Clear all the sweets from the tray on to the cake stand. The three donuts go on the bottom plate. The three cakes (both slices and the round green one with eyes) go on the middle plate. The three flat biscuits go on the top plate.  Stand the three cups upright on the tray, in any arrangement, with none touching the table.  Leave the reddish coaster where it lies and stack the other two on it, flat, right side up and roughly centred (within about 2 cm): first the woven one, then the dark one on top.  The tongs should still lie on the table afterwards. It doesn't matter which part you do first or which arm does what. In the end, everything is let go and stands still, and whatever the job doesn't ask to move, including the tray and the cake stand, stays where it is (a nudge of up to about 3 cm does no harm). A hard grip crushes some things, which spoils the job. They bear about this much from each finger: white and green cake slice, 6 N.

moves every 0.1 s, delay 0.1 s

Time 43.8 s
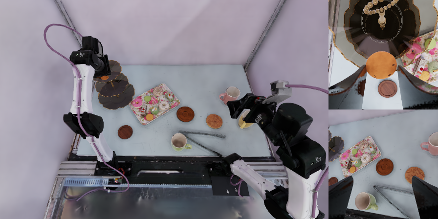C560 R566633334480526594594531512085 L416667400486580558598502522043

L502485506507501500500
L502486506507501500500
L502486506507501500500
L502486506507501500500
L502486506507501500500
L502486506507501500500
L502487505506501500500
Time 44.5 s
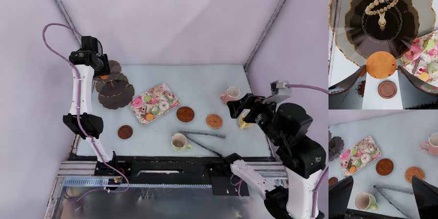C560 R566633334480526594594531512085 L416666400486579559598502522043

L502488503505501500500
L501490502504501500500
L501492501503500499500
L501492501503500499500
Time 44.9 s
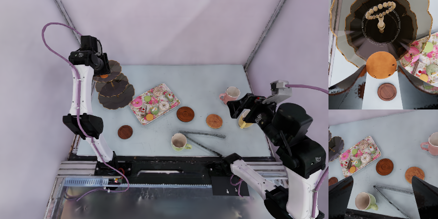C560 R566633334480526594594531512085 L416665401486578561598501521043

L501492501503500500500
L501492501503500500500
L501492501503500500500
L498497504503500500500
L496503507503500500500
L495510510
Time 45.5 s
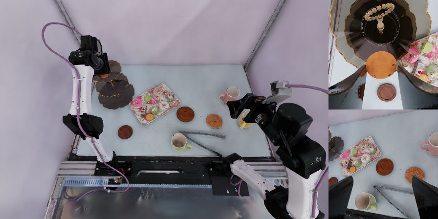C560 R566633334480526594594531512085 L416665402486577562598501521043

L495517511
L495518511
L497516510
L498510507
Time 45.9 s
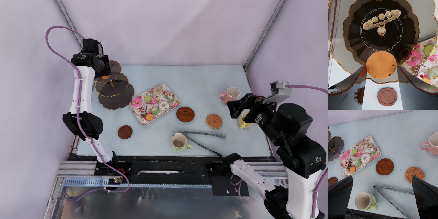C560 R566633334480526594594531512085 L415671404486578561598501521043

L498505505504500500500
L498499503504500500514
L498498502503500500512
L498498502501500500510
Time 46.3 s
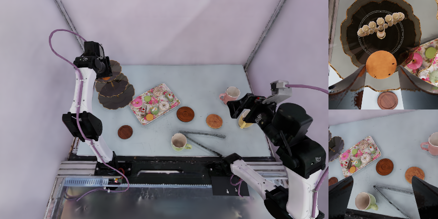C560 R566633334480526594594531512085 L415673405486577563598501521050

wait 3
L499494502502499499500
L499487503504500500500
L501476498504500500500
L502466493504500500500
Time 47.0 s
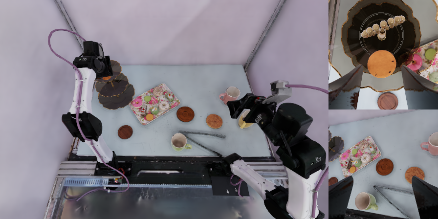C560 R566633334480526594594531512085 L414672406486576564598500521055

L514464482503502500500
L527472472500503501500
L541497466498506502495
L552511465499507503495
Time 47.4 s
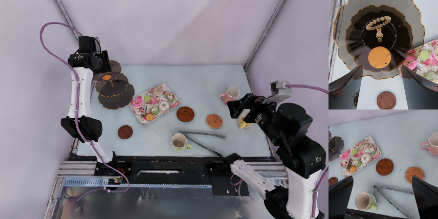C560 R566633334480526594594531512085 L417661403487571569598500518055

L550526467502506504495
L544532477506504504500
L538538487510502503500
L536540494513501502500
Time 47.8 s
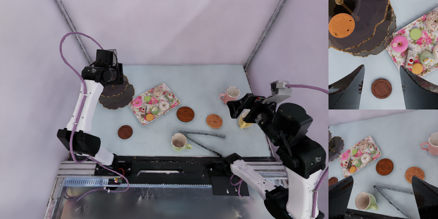C560 R566633334480526594594531512085 L434670390493573568600504505050

L535543497516500501500
L536543499518500499500
L534545498519499497500
L533546498519499496500
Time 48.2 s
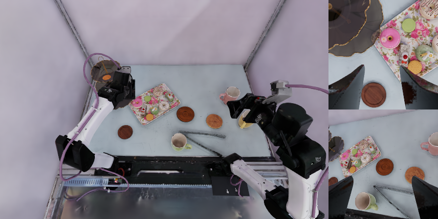C560 R566633334480526594594531512085 L446688383496567574600508498050

L530547496518499495500
L528547494518499494500
L523546494517498493500
L520544495516498492500
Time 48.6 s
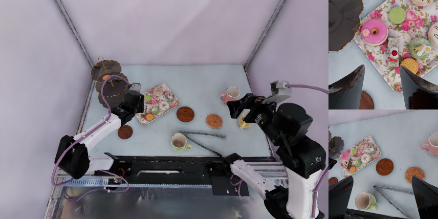C560 R566633334480526594594531512085 L455708377501560580599508493050

L514534502514497491500
L511528507512497492500
L507521512509497494500
L505517512507497495500
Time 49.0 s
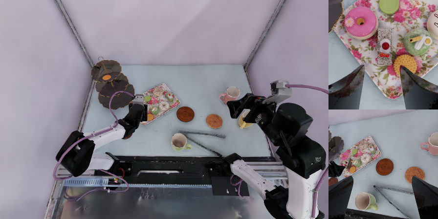C560 R566633334480526594594531512085 L458721375504553585600504493050

L503509509506497496500
L501505506504497497500
L500504502502498498500
L499505500
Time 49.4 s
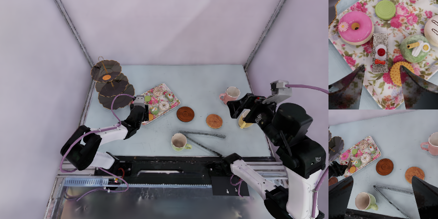C560 R566633334480526594594531512085 L460722378506548588600501493050

L498508498
L498509497
L498509497
L498509497
L498509497
L498509497
L498510497
L498509497
L498509497
L498510497
L498510497
L498510497
L498510497
L498510496
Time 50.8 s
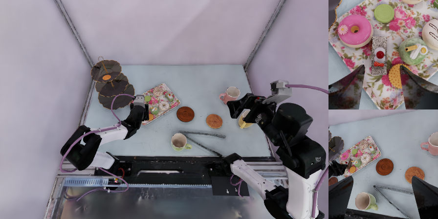C560 R566633334480526594594531512085 L461722378506546588600500493050

L498509497
L497507497
L497504499
L498504499
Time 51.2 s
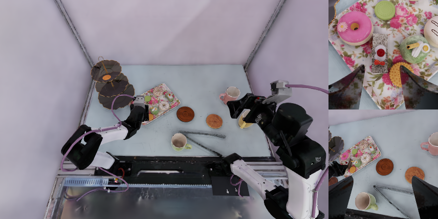C560 R566633334480526594594531512085 L460723378506547588600500493050

L498504499
L498504499
L497504499
L497510503
L497516508500500501500
L498521511
L498520511
L501513511
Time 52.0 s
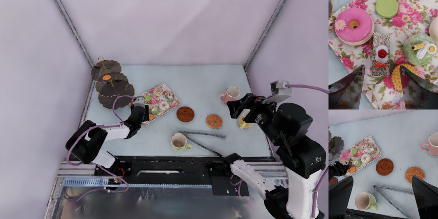C560 R566633334480526594595531512085 L460728380505549587600501494050

L502507510
L502506508
L502506508
L501506507
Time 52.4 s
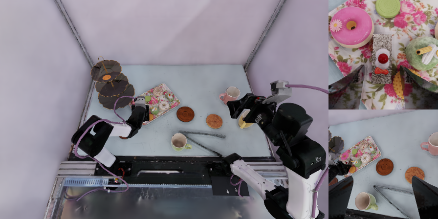C560 R566633334480526594595531512085 L460732382505548588600501494050

L501506507
L501504507
L502503507
L502501505
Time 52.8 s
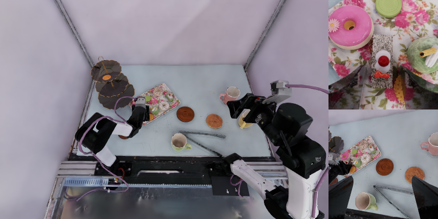C560 R566633334480526594595531512085 L460734383505548588600501494050

L501500505
L501499504
L501499503
L501500503
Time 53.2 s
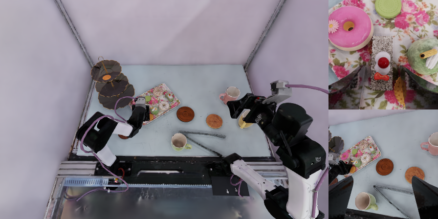C560 R566633334480526594595531512085 L460734384505548588600500494050

L501500503
L501500503
L501500503
L501500503
L501499503
L501499502
L502498502
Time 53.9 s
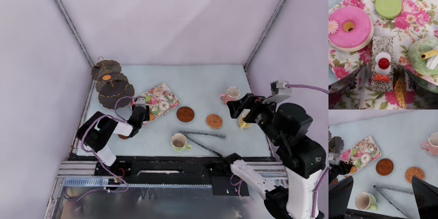C560 R566633334480526594595531512085 L460734384506547588600501493050

L502498502
L502498502
L502499502
L502498502
L501499502
L501498502
L502498502
L501498502
L501499502
L502499502
L502498502
L501498502
L501498502
L501498502500501499495
L501498502500501499495
L501498501500500500494
L502498501500500500494
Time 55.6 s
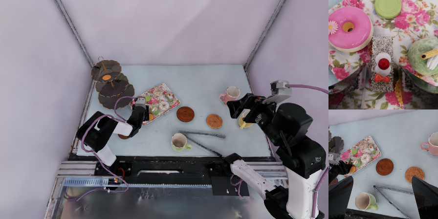C560 R566633334480526594595531512085 L460735384506548588600501492045

L502498501500500500494
L501498501500500500494
L501498501500500500494
L502498501500500500494
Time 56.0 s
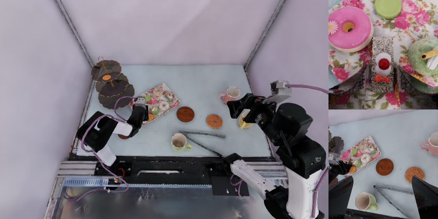C560 R566633334480526594595531512085 L460735384506548588600501492037

L502498501500500500494
L502498501500500500494
L502498501500500500494
L502498501500500500494
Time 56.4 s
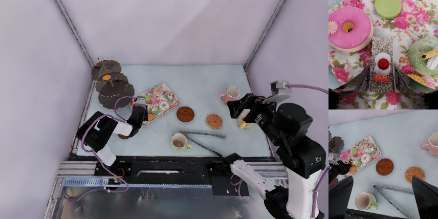C560 R566633334480526594595531512085 L460735384506548588600501492029

L501498501500500500494
L500499501500500500495
L500499500500500500495
L503486504504500498507
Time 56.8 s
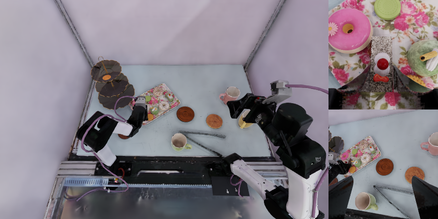C560 R566633334480526594595531512085 L460734385506547588600500492026

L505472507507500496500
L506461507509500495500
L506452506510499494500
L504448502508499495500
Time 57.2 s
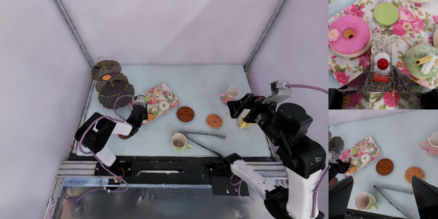C560 R566633334480526594595531512085 L461729386507544590600498492026

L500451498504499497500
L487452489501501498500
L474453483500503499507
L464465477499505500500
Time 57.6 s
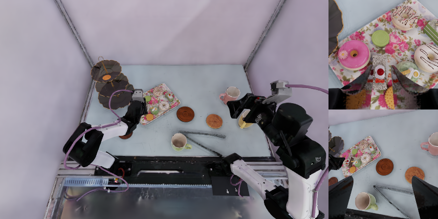C560 R566633334480526594595531512085 L461712386510536593599494491023

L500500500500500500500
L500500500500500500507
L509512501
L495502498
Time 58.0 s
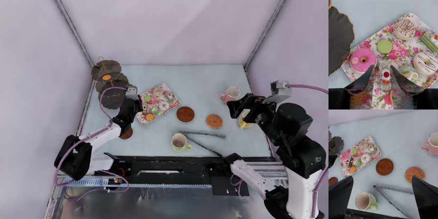C560 R566633334480526594595531512085 L457706385511534593599494490019

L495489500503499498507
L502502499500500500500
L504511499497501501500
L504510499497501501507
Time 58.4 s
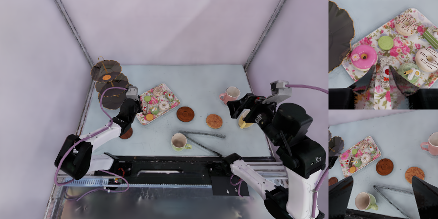C560 R566633334480526594595531512085 L457706385511534593599494491016

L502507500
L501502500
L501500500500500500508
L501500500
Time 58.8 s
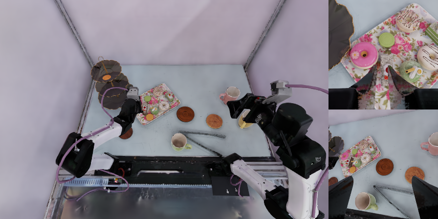C560 R566633334480526594595531512085 L457708385510536593599495491013

L503506492500501502500
L504513484500502503500
L507524476499503505537
L507533471498504506537
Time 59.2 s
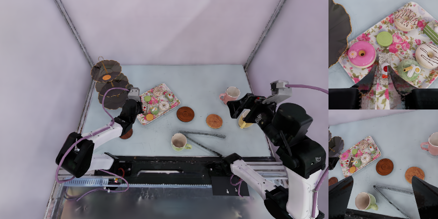C560 R566633334480526594595531512085 L458709384512537592599496489017

L504533483498502505527
L502529498
L500523507
L498521507
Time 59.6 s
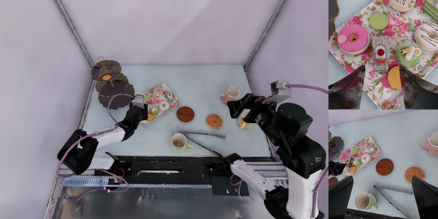C560 R566633334480526594595531512085 L461719379514541590599500485048

L497510503
L497502501504499499500
L496501499
L495503497
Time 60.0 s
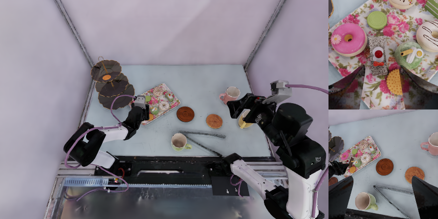C560 R566633334480526594595531512085 L463722381514540590599500485048

L494505496
L494507495
L494507495
L494507495
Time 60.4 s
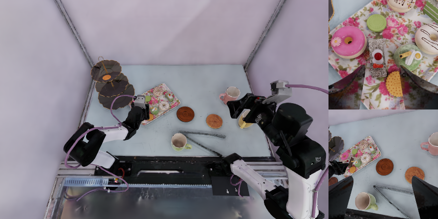C560 R566633334480526594595531512085 L463721381514539591599500484048

L493507495
L494507495
L494508495
L494507495
L493508495
L493508495
L494508495
L494508495
L494507495
L494508495
L494508495
L493508495
L494508495
L494508495
L494508495
L493508495
L494508495
L494507496
L495504498
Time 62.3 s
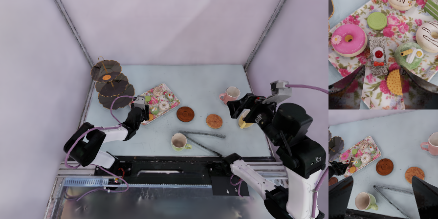C560 R566633334480526594595531512085 L462722381514539591599500484048

L495504498
L494512503
L494520508
L494520508
L497518508
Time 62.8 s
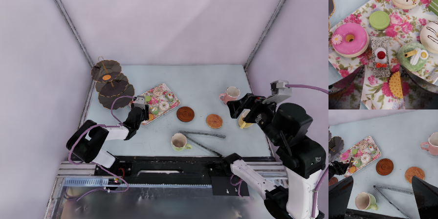C560 R566633334480526594595531512085 L461726382512541591599501486048

L500510509
L501508510502501498500
L501509508
L503504508502501498500
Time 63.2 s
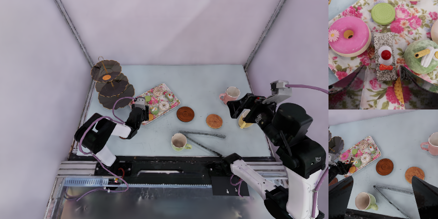C560 R566633334480526594595531512085 L460732384511542590599502487048

L504501509503501498500
L504500510503501498500
L503499511503501498500
L504499510503501498500
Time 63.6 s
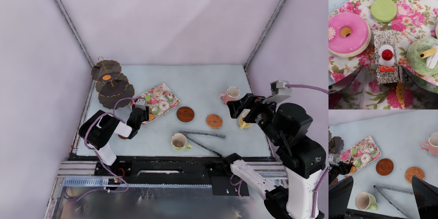C560 R566633334480526594595531512085 L460735385511542590599502487048

L504499509503501498500
L504498506
L502498504
L502498503
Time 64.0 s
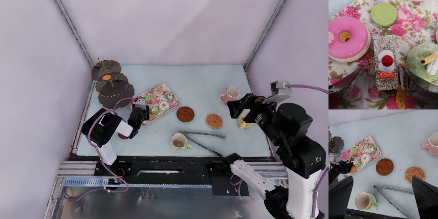C560 R566633334480526594595531512085 L461735387512540591599501487048

L502499503
L502499503
L502498503
L501499503
L501499503
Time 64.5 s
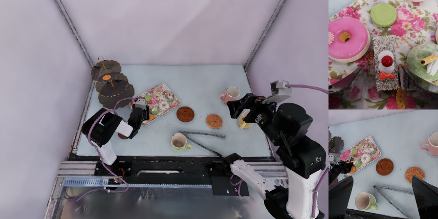C560 R566633334480526594595531512085 L461735387512540591599501487048

L501499502
L501498502
L501499502
L501499502
L501498502
L501498502
L501499502
L501499502
L501498502
L501499502
L501499502
L501498502
L501498502
L501499502
L501499502
L501499502
L501498502
L502498505
L502499507
L502498506
L502499505
L501499503500500500495
L501499503500500500495
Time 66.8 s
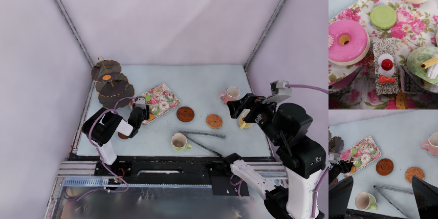C560 R566633334480526594595531512085 L461735388512540591599501487048

L501498502500500500494
L502499502500501500494
L501499502500501500494
L502499502500501500494
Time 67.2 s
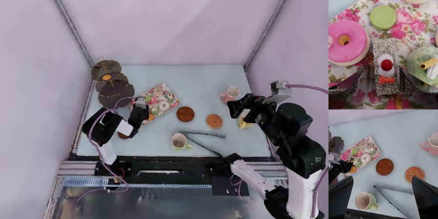C560 R566633334480526594595531512085 L461735388512540591599501486040

L501499502500500500494
L501499502500500500494
L501499502500500500494
L501499502500500500494
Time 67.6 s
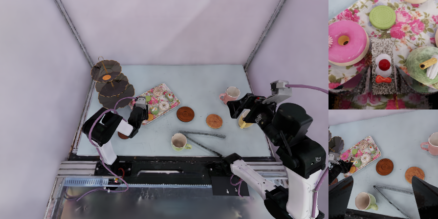C560 R566633334480526594595531512085 L461735388513540591599501486032

L501499502500500500494
L501499502500500500494
L501499502500500500494
L500500501500500500495
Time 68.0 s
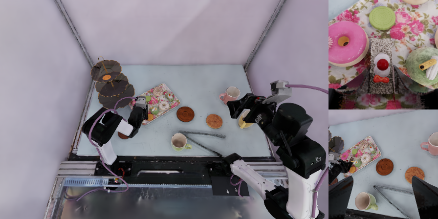C560 R566633334480526594595531512085 L461734389513539591599500486027

L500501500499500500495
L501487503503500498507
L503472506507500496500
L504460506509500495500
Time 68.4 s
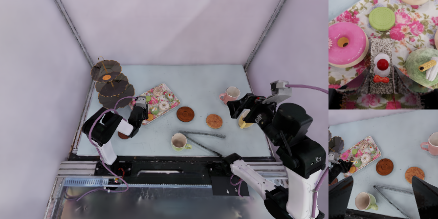C560 R566633334480526594595531512085 L461734389513540591599501486027

L505450505510500494500
L503444501508500495500
L501445497505500497500
L486446487502501498500
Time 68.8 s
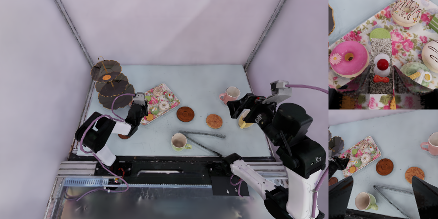C560 R566633334480526594595531512085 L462721391514531594599497486027

L473447478500502500500
L465461471499504501500
L462476468498505502500
L467494466495507503500
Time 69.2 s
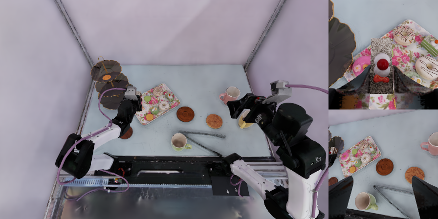C560 R566633334480526594595531512085 L454700387514522596599494487027

L479514469492507504500
L479516469492507504500
L477514470494508504500
L469510468496507503500
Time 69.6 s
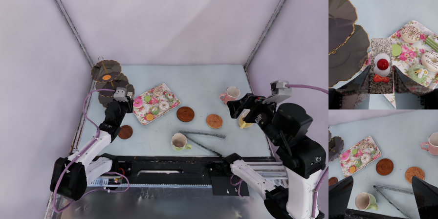C560 R566633334480526594595531512085 L444695380516523596599496484027

L477508473497507502500
L481507477497508502500
L481509481496509502500
L476508483496508502500
